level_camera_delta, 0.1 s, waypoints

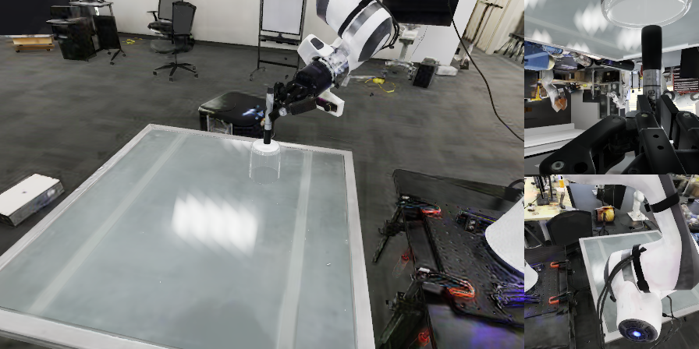R 36 285 619, -71 40 -57, 62 -2 -78, 15. Camera 458, 3 59 80, 100 -5 0

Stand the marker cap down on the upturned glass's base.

R497513503502500501485
